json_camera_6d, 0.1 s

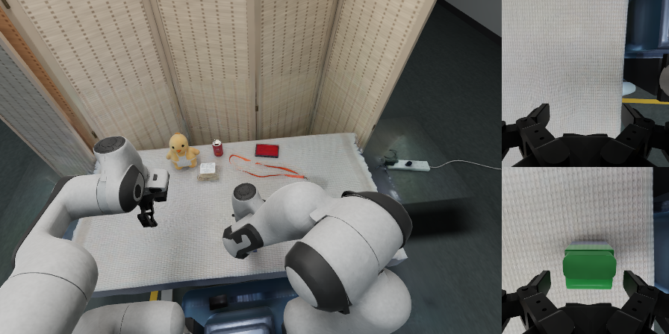R -5 268 1034, 4 60 80, -4 80 -60, 85. L -313 148 857, 3 61 79, 9 78 -61, 85. Camera 1078, -2 -62 -79
{"right": {"position": [-0.005, 0.268, 1.034], "rotation": [0.999, 0.005, -0.054, -0.036, 0.801, -0.597], "gripper": 0.085}, "left": {"position": [-0.313, 0.148, 0.857], "rotation": [0.995, -0.091, 0.028, 0.089, 0.785, -0.613], "gripper": 0.085}}

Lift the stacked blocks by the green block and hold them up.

{"right": {"position": [-0.006, 0.290, 1.061], "rotation": [0.999, 0.016, -0.048, -0.042, 0.787, -0.616], "gripper": 0.085}, "left": {"position": [-0.313, 0.148, 0.857], "rotation": [0.995, -0.091, 0.028, 0.089, 0.785, -0.613], "gripper": 0.085}}
